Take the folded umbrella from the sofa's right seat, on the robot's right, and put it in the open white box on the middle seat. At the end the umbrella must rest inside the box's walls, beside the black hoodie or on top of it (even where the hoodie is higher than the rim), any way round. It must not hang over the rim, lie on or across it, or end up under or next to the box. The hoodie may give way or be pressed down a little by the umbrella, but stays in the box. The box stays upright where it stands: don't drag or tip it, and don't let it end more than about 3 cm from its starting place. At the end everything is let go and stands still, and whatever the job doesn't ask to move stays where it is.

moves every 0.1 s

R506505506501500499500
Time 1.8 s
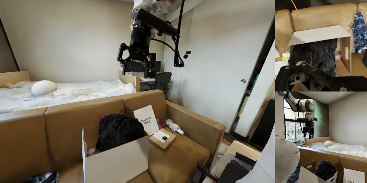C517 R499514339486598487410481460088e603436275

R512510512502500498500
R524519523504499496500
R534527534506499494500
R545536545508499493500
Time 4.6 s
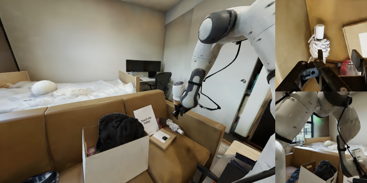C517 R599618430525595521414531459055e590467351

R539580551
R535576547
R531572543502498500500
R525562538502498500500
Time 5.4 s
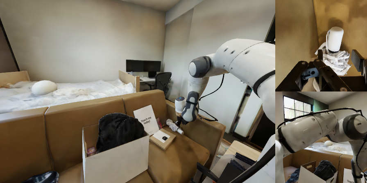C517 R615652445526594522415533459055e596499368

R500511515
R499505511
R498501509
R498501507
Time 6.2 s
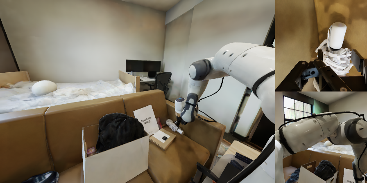C517 R615654448525594523415532459055e597503369

hold
hold
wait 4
R501509501501503501500
R501519502501505502500
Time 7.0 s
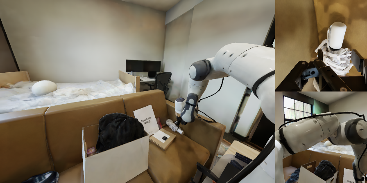C517 R615654448524594523414532459055e598504369

R503534504502507503500
R504546507502508504500
R505549509502507503500
R506548511502505502500
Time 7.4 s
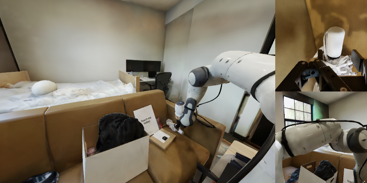C517 R616665448523595522411529465055e599513370

R507539512502503501500
R506531513
R505522512
R504516510
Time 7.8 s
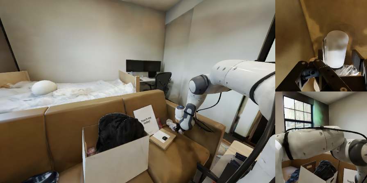C517 R617674450522595523410529467055e602523369

R503510507500500499460
R503506504500500499460
R502503502499500499460
R502502501499500499460
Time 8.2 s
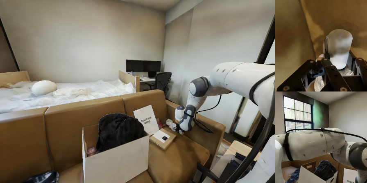C517 R618676451521595524410529467031e602526369

R502501501499500499466
R501501500499500499473
R501502500499500499474
R501501500499500499474
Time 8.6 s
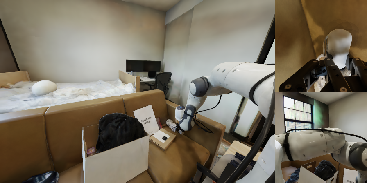C517 R618676451522595523410529467026e603526369

R501501500499500499474
hold
hold
hold
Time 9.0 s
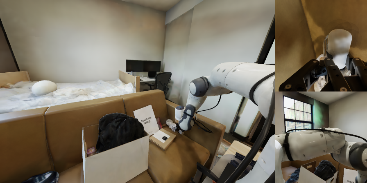C517 R618676451522595523410529467026e602525369

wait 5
R500495500
R499489499
R499477497
R498464496
R496444493
R494426490
R492406485
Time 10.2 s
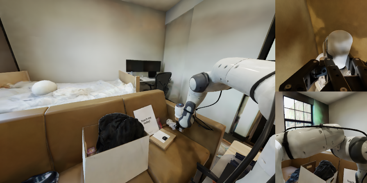C517 R616667453522595523411529466026e601517369

R492393479500500499490
R492386473498498498490
R494383466497496497490
R494383462495493495490
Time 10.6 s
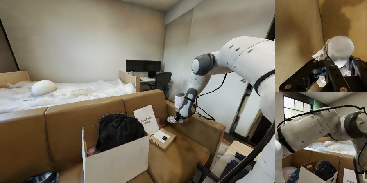C517 R614641453523594524412531463027e599494366

R489385458494490495490
R482388456493486494490
R478391454492484493490
R476393453492482492490
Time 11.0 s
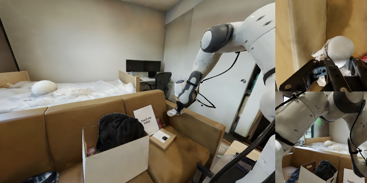C517 R609612448526594522421534449026e599470354

R476395453492480492490
R474398453491478491490
R473400453491478491490
R469404452491477490490
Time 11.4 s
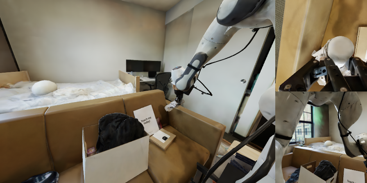C517 R601584442531593520439536430026e597453338

R465407451491476490490
R460413449491475490490
R455417448490474490490
R448426447491473489490
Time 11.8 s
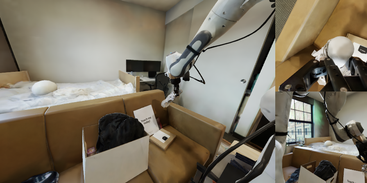C517 R588559433536591520464533413026e594442321

R442433447491473489490
R436446446491474489490
R432457447491474489490
R429468448491474489490
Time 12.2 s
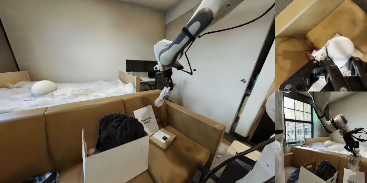C517 R566544421541589521495526404026e590438309

R428475451492475489490
R427481454492476490490
R426484457493477491490
R425488459493479491490
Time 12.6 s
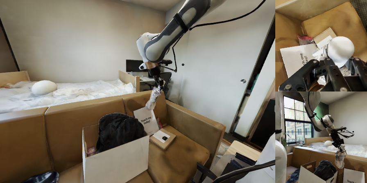C517 R542539407544586525523516404026e585438305

R423492460493480491490
R422498462493482492490
R421502464494483492490
R421506467495486493490
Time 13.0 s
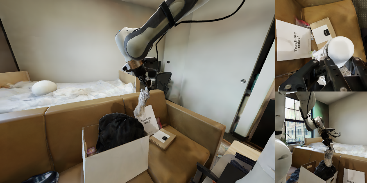C517 R518539393545585527543506410026e579441308

R421509469496487493490
R421512471498490494490
R420514472500492495490
R425515474501496496490
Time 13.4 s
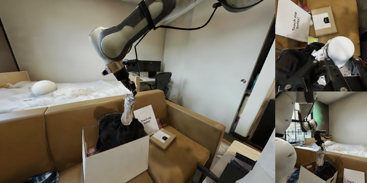C517 R494544381545584528555499416026e567447316

R431516476502499497490
R441514481503501498490
R449512485504502499490
R461508490505503500490
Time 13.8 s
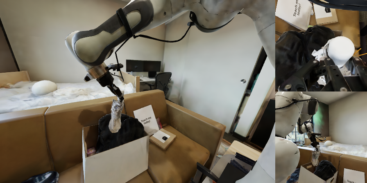C517 R477550373546584528556496418026e555456322

R469504493505503500490
R481499498505502500490
R489495501505502499490
R495493503506502499490
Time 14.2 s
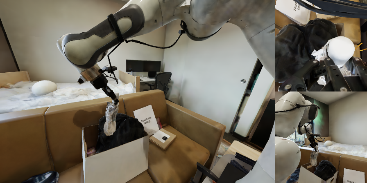C517 R471552372546585526555496417026e550461323

R498492503506501499490
R498492502506501499490
R499493501506501499490
R499494500505501500490
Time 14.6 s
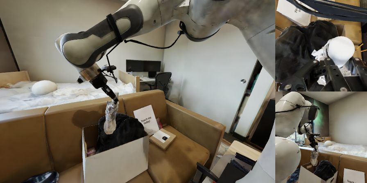C517 R470551372547584528555498416026e550462323

R500496500504500500490
R501497501
R503498502
R503498502
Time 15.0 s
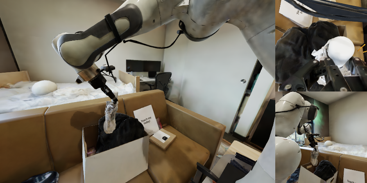C517 R470550372547583530555500416026e549462322

R503498501
R502498500
R502498499
R502500498
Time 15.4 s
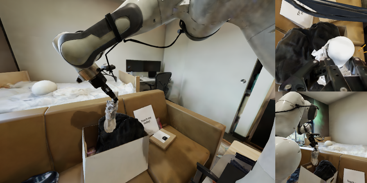C517 R470550373547583531554500416026e549461322

R502501498
R502502498
R501502499
hold
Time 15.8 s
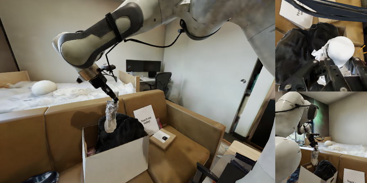C517 R471550372547582531555500416026e550461322

hold
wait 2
R497509498497500504490
R495517495495500507490
R493533490491500513490
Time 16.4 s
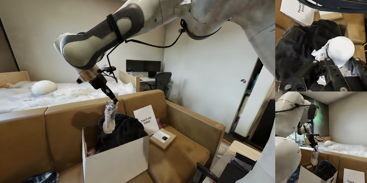C517 R469553372544585530556501417026e550461322

R492545485487501517490
R491557480488501516490
R491564477490502512490
R490569474494502507490
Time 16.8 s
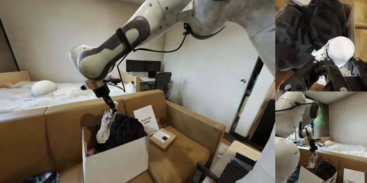C517 R467569369531593522556501417026e553461326

R487573471496502504490
R484577474497502503490
R483579479
R483574484
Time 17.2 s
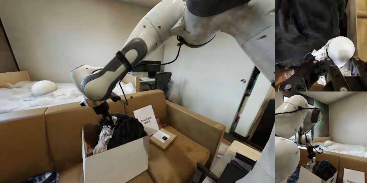C517 R465590361528594518556499417026e549467329

R484569487
R484558491
R484549494
R483539497
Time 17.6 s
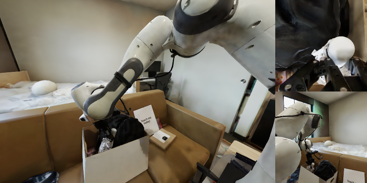C517 R465606357529594517556498417026e543475331

R484533498
R485526499
R486522500
R487516501
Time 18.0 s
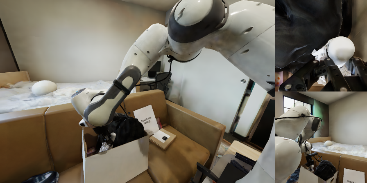C517 R464612356528594517556498417026e541479331

R487512501
R488509501
R489508501
R489508501
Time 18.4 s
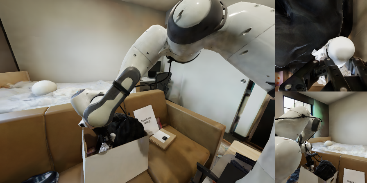C517 R463613356528594517556499417026e540480331

R490508501
R491508501
R494506501
R497504501
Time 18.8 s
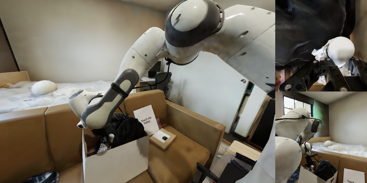C517 R461614356528594518555500417026e539481331

R498503501
R499503501
R500503501
R501503501
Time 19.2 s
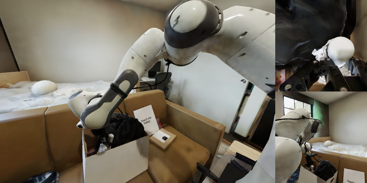C517 R461614356528594518555500416026e538482331

R501502501
R501502501
R501502500500500500534
R501502500500500500534
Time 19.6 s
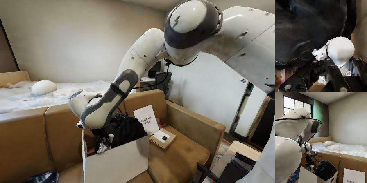C517 R460614356528594518555500416030e538482331

R501502500500500500534
R502502499500500499527
R503501498499500499518
R503500498499500499509
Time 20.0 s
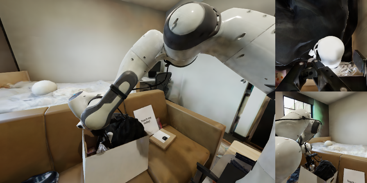C517 R460616357528594518554500416060e538483331

R503498498
R502498498
R502498498
R502498498
R502498498
R502498498
R502498498
R500490497
R498483496
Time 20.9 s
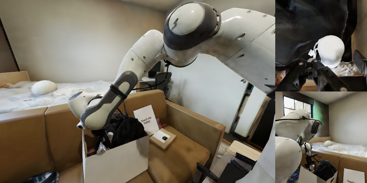C517 R460615357528594518554500416060e538483331

R494468494
R492455493
R491439493
R492429493
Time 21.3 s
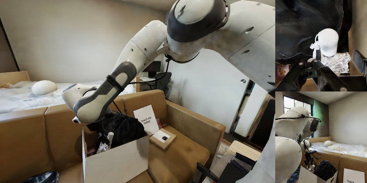C517 R457604355529594518554500416060e540478329

R494423494
R497421496
R500429498
R502437499
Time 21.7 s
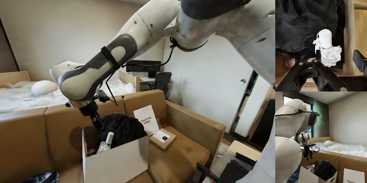C517 R455581353529594519554500416060e543469324

R504452500
R504463501
R504479501
R504489502
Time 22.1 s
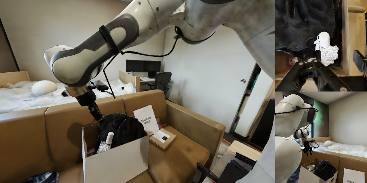C517 R455571353529594519554501416060e546464321

R504496502
R503498502
R503498502
R503498501
R503498501
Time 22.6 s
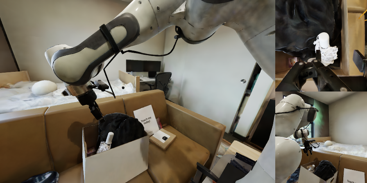C517 R455570353529594518554500416060e547464322

R502499501
hold
hold
hold
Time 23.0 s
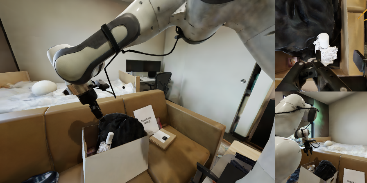C517 R455570353529594518554499416060e547464322

hold
hold
hold
hold
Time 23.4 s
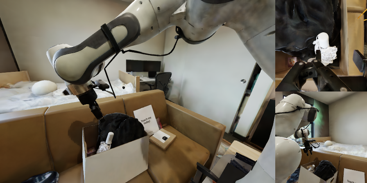C517 R456570353529594517554499416060e547464322

hold
hold
hold
hold
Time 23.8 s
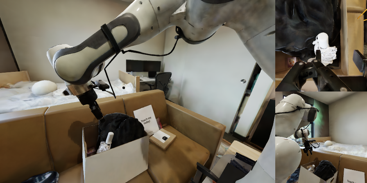C517 R456570353529594517554499416060e547464322

hold
hold
hold
hold
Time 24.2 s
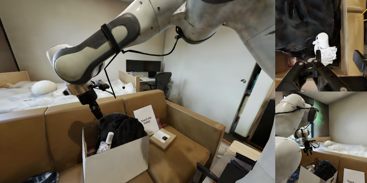C517 R456570353529594517554499416060e547464322

done
